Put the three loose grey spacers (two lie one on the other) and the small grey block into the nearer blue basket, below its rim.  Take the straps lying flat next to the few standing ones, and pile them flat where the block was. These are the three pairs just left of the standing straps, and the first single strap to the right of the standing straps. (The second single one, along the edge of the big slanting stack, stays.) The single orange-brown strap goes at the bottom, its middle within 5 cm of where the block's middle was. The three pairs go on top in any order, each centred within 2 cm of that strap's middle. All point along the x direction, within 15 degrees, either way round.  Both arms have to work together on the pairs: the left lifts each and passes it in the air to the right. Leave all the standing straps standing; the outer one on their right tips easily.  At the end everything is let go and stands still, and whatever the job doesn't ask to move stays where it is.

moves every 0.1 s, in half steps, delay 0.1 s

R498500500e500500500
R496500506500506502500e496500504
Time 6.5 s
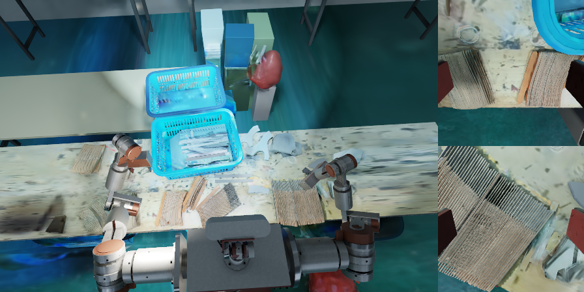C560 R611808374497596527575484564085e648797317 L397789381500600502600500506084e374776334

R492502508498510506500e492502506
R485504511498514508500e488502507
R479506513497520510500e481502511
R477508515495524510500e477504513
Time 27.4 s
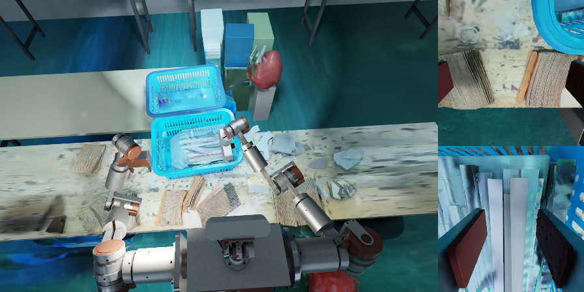C560 R503809419493597522517523404037e562763348 L397789381500600502600500506084e374776334

R498486500
R498496500
hold
hold
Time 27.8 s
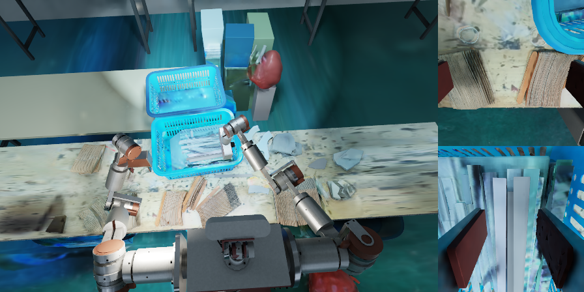C560 R502807419493597522517523404037e562762349 L397789381500600502600500506084e374776334

hold
R510498495498502500500e506504500
R537490484492504500500e520512505
R570484472486508497500e536522508
R598478459484512497500e548530509
R613476448482514497500e558536507
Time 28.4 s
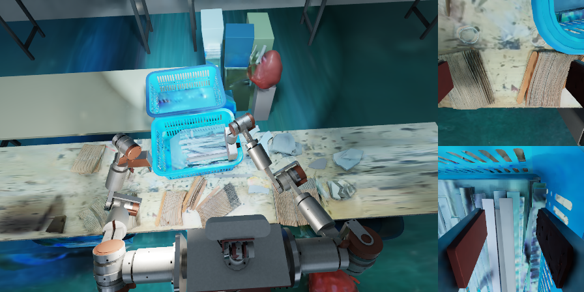C560 R515803413496599514512515402037e568765350 L397789381500600502600500506084e374776334

R619478442480514495500e558534507
R611478442482514495500e554528505
R589482449486512495500e544524502
R556490467492506496500e526514499
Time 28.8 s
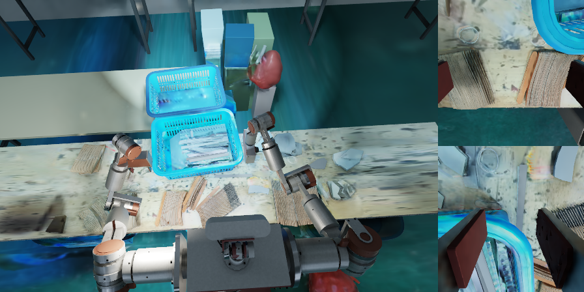C560 R538798401500600502502502400037e578771351 L397789381500600502600500506084e374776334

R521498487e510506501
R504500498
hold
hold
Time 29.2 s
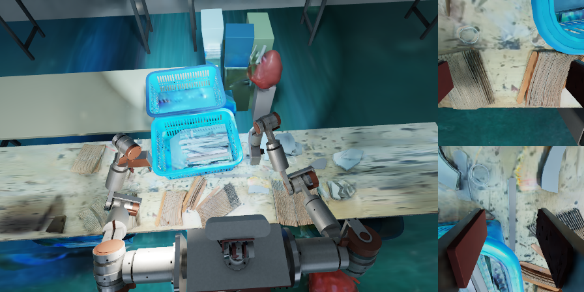C560 R540798400500600501501501400037e581774350 L397789381500600502600500506084e374776334

hold
R498520504e502510494
R495572510e511532481
R495634512e520556465
R500674506e527570451
R504682496e527570445
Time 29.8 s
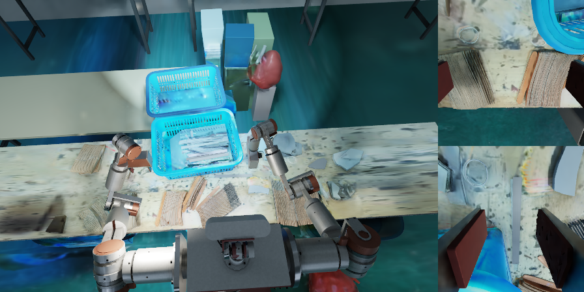C560 R540817402500600501501501400037e583780346 L397789381500600502600500506084e374776334

R507658486e523558451
R507602486e516536467
R504542492e507514486
R500508498
